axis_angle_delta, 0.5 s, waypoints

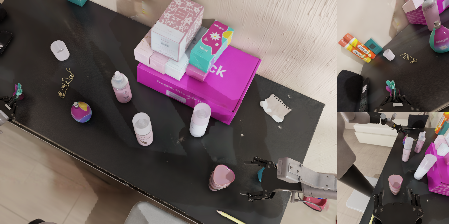R 341 -82 184, -20 79 -57, 97 24 -1, 70. L 267 671 44, 90 7 -42, -21 -78 -59, 4. Camera 120 31 1030, 32 17 -93, 46 -89 0

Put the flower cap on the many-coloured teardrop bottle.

right position: 0.0 0.0 0.0; rotation: 0.98 -0.18 -0.03 0.1; gripper: 7.0
left position: 3.5 -16.8 10.6; rotation: -0.04 -0.02 -1.00 14.2; gripper: 0.0
